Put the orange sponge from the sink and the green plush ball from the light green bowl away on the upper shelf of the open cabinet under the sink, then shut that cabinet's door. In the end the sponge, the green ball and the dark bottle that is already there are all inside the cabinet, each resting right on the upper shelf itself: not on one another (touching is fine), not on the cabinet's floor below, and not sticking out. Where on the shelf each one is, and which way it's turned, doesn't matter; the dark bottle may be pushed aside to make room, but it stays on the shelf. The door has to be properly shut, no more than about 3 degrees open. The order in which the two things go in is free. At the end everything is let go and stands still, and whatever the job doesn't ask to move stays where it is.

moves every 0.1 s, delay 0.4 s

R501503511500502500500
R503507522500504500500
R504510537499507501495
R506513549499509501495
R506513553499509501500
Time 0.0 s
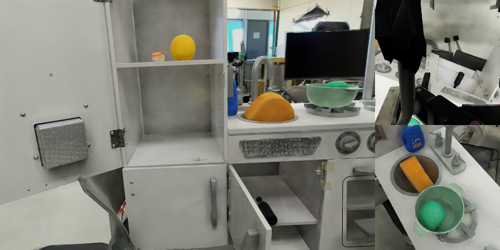C514 R587494343503600505408505462089e615397227

R505514556499509501500
R504514556499510501500
R503513555499510502500
R504513556499510502494
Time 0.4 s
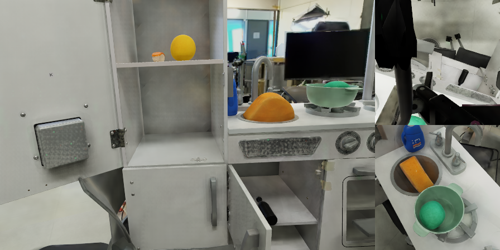C514 R588497350503600505406505466083e613398234

R504513557499510502494
R504512556499510502495
R504513557499510502500
R504513557499510502500
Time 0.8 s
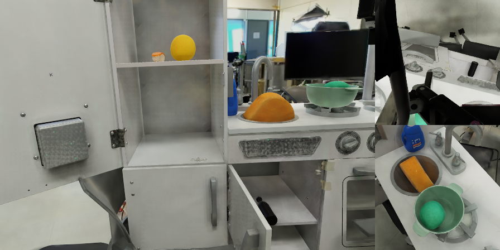C514 R590501363503600503403504474083e610399248

R504513554498510501500
R505513554498510501494
R504513553497510501494
R504511550497509502500
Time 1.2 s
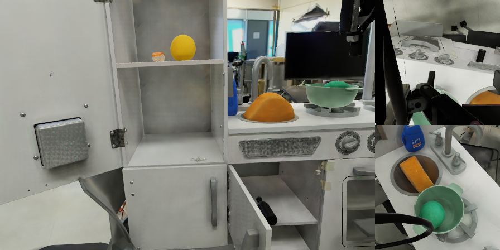C514 R591505377502600503402503483077e608404261

R503508538497507502500
R503506534497506501500
R503505529497506501500
R502503526498506501500
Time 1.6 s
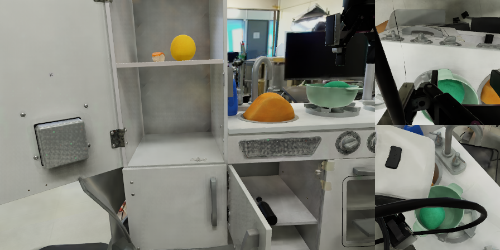C514 R593509391502600503400502491071e606410273

R502503524498505501500
R502503520498504501500
R502502517498504501500
R501501515498504501500
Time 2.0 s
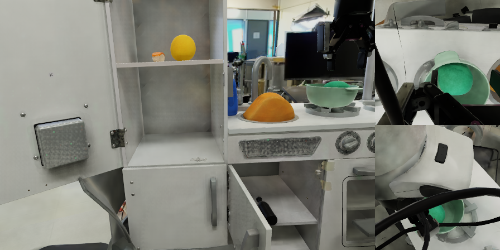C514 R594512400501600502400501496071e605416282

R501501514498504501500
R501501513498504501500
R502501512498503501500
R502500509498503501500
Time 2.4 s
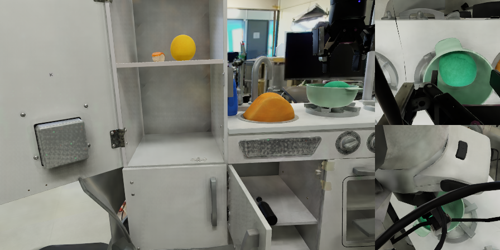C514 R594513405501600501400501499071e605420287

R502500507
R501499504
R501498503
R501498502
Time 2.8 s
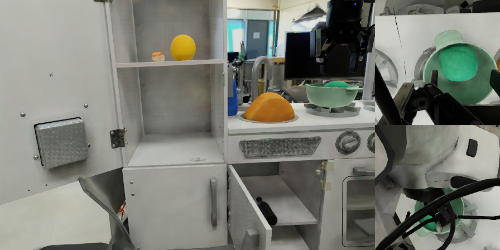C514 R594514407501600501400501501071e604422289

R501498502
R501499502
hold
hold
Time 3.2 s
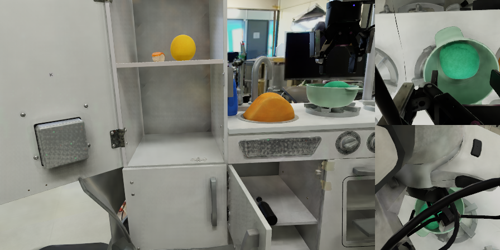C514 R595514408501600501400501502071e604424290

hold
hold
hold
hold
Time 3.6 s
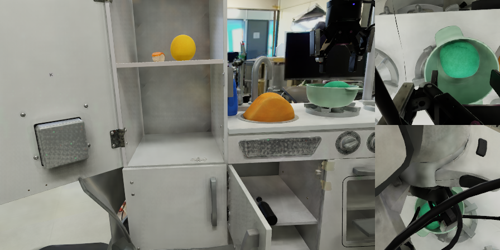C514 R595514409500600500400500503071e604424291

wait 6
R499509499
R499519500
R498529500
R498536501
R498538502
R498536503
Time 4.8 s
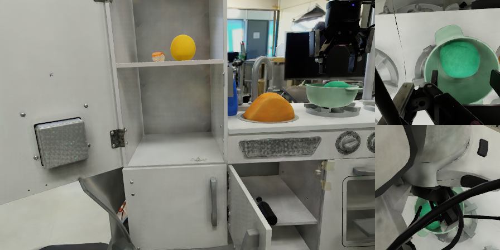C514 R595515409500600499400500503071e604425292

R498526500503499500494
R497516498503499501494
R497508498
R497503498
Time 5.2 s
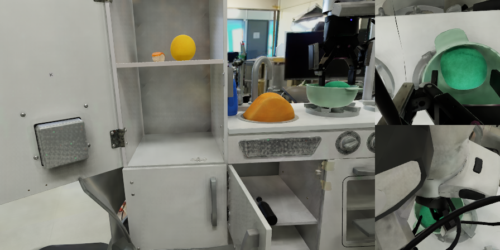C514 R595523409500600497400500503071e604427293

R497501499502499500460
R497501499502499500460
R497501499502499500460
R497501499502499500460
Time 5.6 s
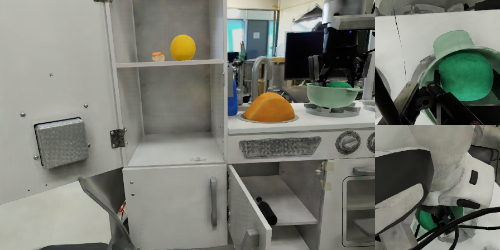C514 R595529408500600498400500504064e604429294

R498501498502499500460
R499500497501499500460
R499500497
R500500497
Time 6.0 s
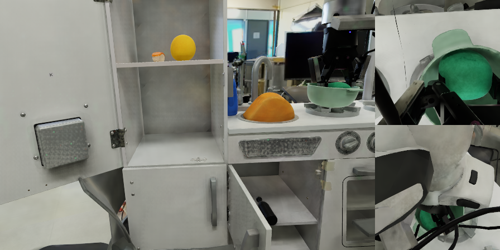C514 R595529409500600498400500503054e604429294

hold
hold
R501489500
R501478501
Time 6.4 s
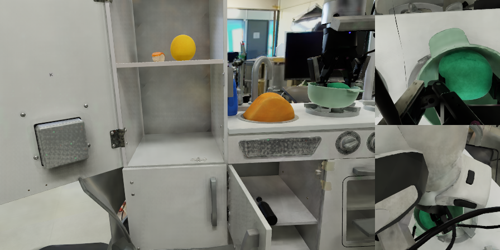C514 R594529408500600499400500503054e604428294

R501461501
R502447499
R502442499
R502443499
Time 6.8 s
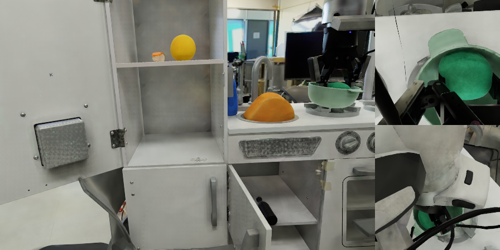C514 R594528408500600500400500503054e604427293

R503462500
R504480501
R504494502
R504500502
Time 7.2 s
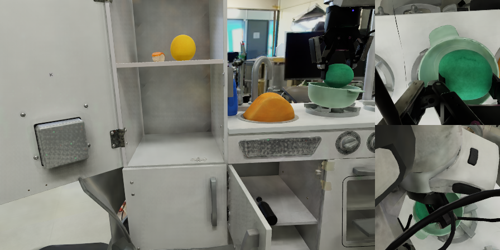C514 R593515408499600501400499503054e604423290

R504501503
R504500505
R503499507
R502498506
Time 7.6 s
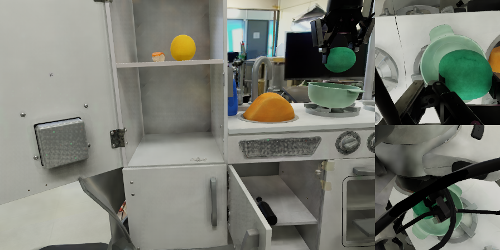C514 R593508407499600501400498503054e605421288

R502498505
R502498502
R501499501
hold
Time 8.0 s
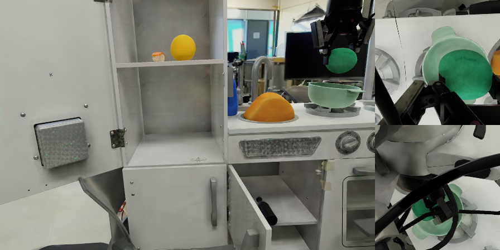C514 R594508407500600499400500502054e604422289

hold
hold
hold
hold
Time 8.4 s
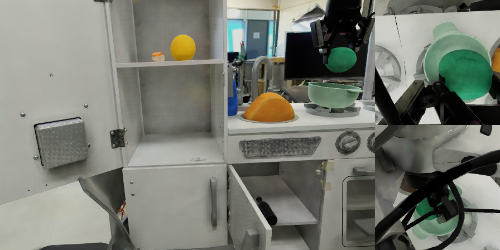C514 R594508409500600499400500502054e604423290

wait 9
R492503488502501501490
R485506477504501501490
R478507466506502502490
R474506457508502502490
R473504451508502502490
R482501459507502502490
R483502459507502502490
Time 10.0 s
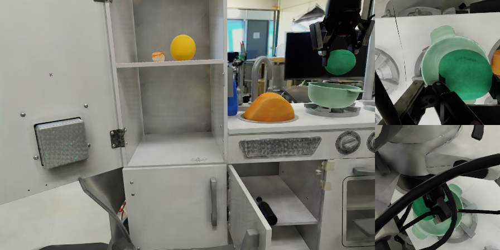C514 R593510407500600500400500503054e604422288

R483505459508502502490
R480508456509503502490
R484506464507502502490
R483510465508502502490
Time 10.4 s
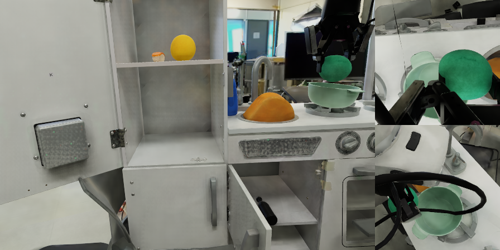C514 R584512397498600505400498504054e603414278

R483514467509502502490
R482521466510503502490
R486516472508502502490
R487521476508502502490
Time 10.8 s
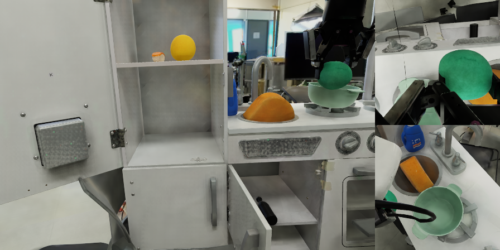C514 R578515387497599511400496506054e603408270

R489525481509503502490
R488532483510503502490
R491525486508502502490
R492529492507502502490
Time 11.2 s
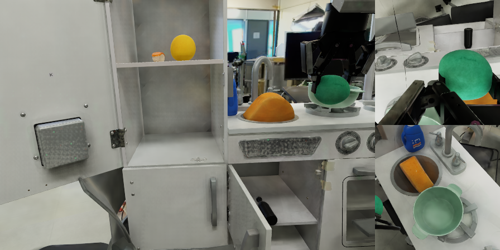C514 R573522379496598517400494507054e603406265

R493533498508502502490
R493540502509503503490
R495533503507502502490
R496536504507502502490
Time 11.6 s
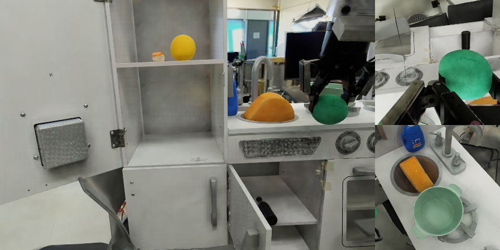C514 R570531373495597523401493509054e601406265

R496537507507502502490
R495541507508503502490
R497533506507502501490
R496536507507502501490
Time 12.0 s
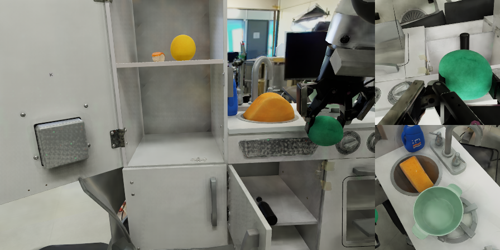C514 R567542372493595529401490510054e599409270

R495537509508503502490
R495542510509503503490
R497533510507503502490
R497535514508504502490
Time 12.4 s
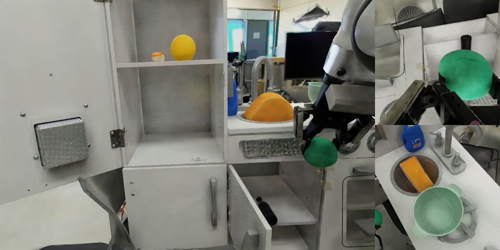C514 R566554372493594534401489511054e594414276

R496536520509506503490
R494540525511507504490
R495532522509506503490
R495534527509508504490
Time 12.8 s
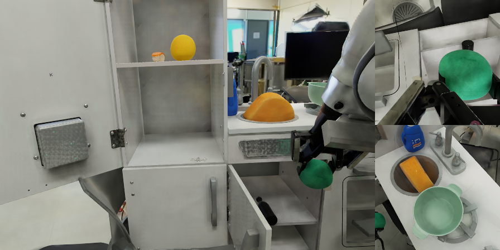C514 R564565372492592539402486512054e588422283

R495534532511510505490
R495536538512511506490
R496529532510509505490
R496529536511510505490
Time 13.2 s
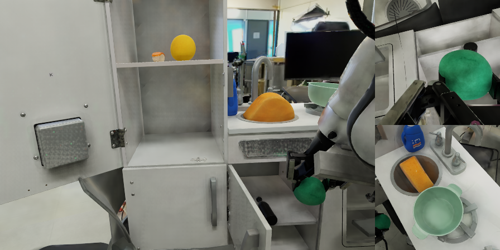C514 R563576374491589545403483515054e582432290

R497528541512511506490
R496529546513513508490
R497527550513513509490
R498524550512513509490
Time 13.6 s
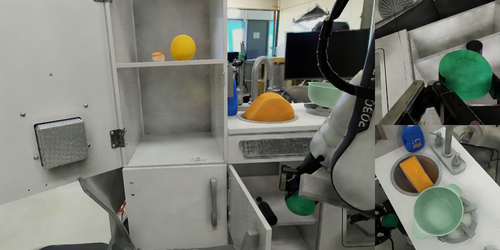C514 R562585380491585552405477522054e577444295

R499519547511512509490
R500514541510510508490
R502509536509509507490
R503506531508508506490
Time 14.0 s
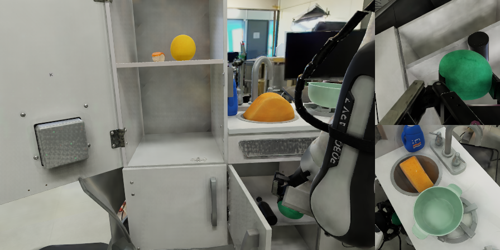C514 R561593390492580559410469530054e573457299

R504504527507507506490
R504503524506506505490
R504502521506506505490e499521501
R504502519506506505490e498520500
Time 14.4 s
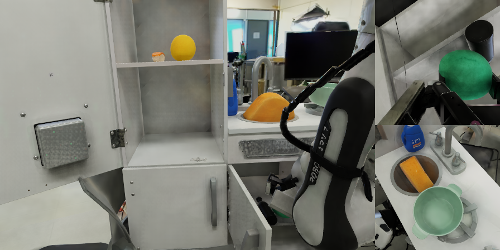C514 R560598399493576565415462536054e573468301

R504502518505505504490
R502502517505504503490
R502501514505503502516
R502500511504502502516
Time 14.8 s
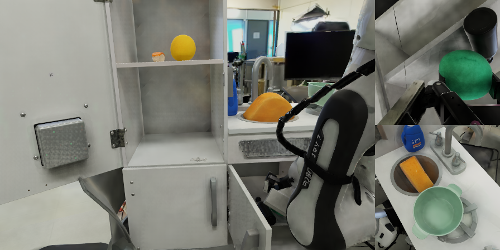C514 R560599404493574567419457539054e573473302

R502499509504502501516
R503498507503502501509
R503497507503502501500
R503497507503502500500
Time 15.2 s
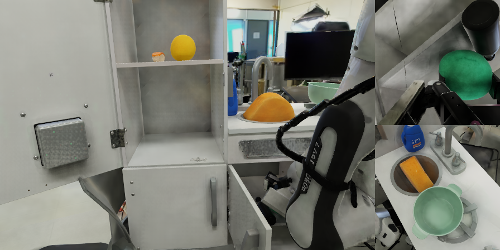C514 R560600406493572569421454541057e573476302

R503498506503501500500
R502499504
hold
hold
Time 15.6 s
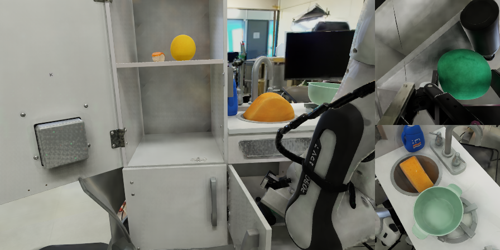C514 R560600407493572569422453541070e573476302

hold
hold
hold
hold
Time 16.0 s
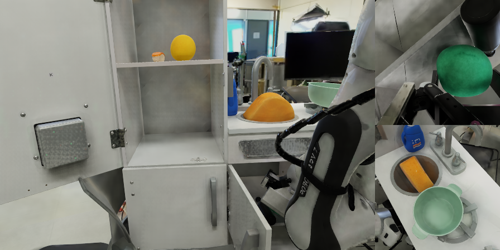C514 R561600408494570571422452540070e573478302

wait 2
R500495489498497497500
R500490480497494494500
R500483468495488491500
R500478458493484488500
R502473451490481486500
R504470447489479484500
R504466446488478484500
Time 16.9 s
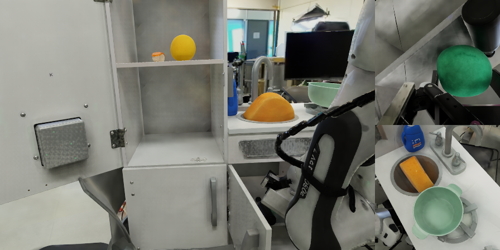C514 R561600407494570571420454538070e572477301

R504464445488477484500
R505458447489476484500
R506453450490476484500
R507449452490475484500
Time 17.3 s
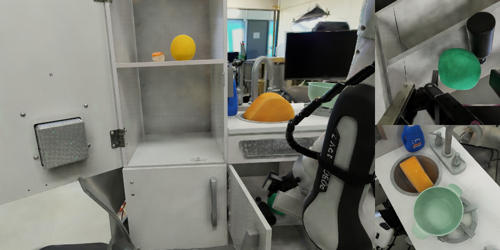C514 R560594399491574566409466525070e572466300

R507447454491475485500
R506445458491474485500
R507444461491474485500
R507443468492474485500
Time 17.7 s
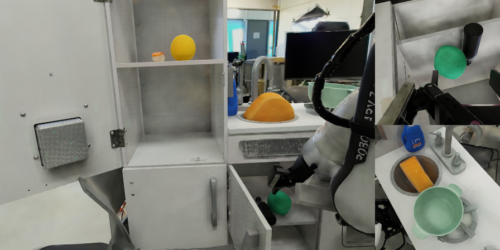C514 R559584389488579560402481505070e574450296

R508441473493474486500
R506440477493473486505
R506439481494473486505
R507438484495473486505
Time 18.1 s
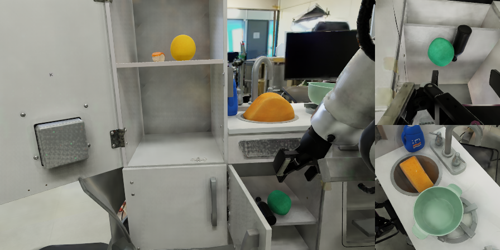C514 R559570382485584552402494482070e581434290

R508438487496473485500
R508439487496472485500
R507442487496472484500
R507447491496472485500
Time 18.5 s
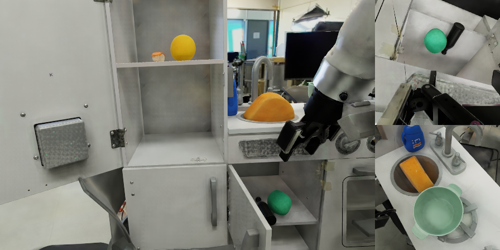C514 R558554380483588544409503459074e596420284

R505451495496472485500
R505459504496472485505
R505465512496473485505
R505474522496473485500
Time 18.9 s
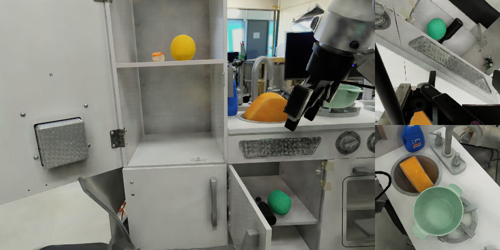C514 R559536379483592537423511437075e611411276

R505481530496473486500
R503490539495473487500
R503497547495474488500
R501502539496480491500
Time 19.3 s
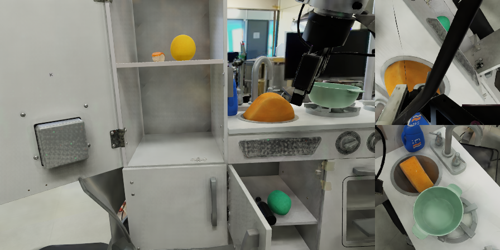C514 R559524381488594530444518419081e615408272

R501505540497481491500
R502505538497481490500
R503503537498482490500
R503500529499487492500
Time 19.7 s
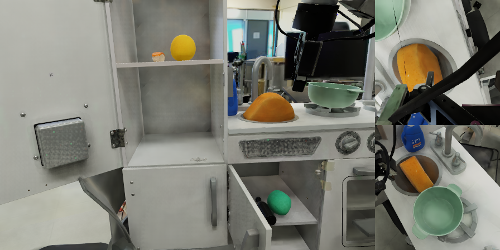C514 R561519391492597524467521408081e616412277

R504500526499489492500
R505499523499489492500
R505498521499490492500
R505498520499491493500
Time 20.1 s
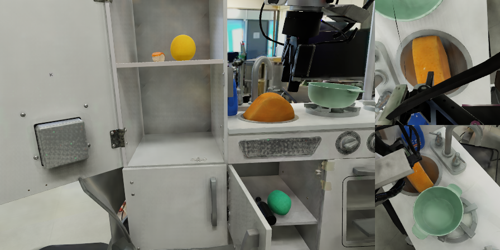C514 R560521400494598521483519403081e616419286

R505498518500492493500
R506498516500492494500
R506498515500493494500
R507497514500493494500
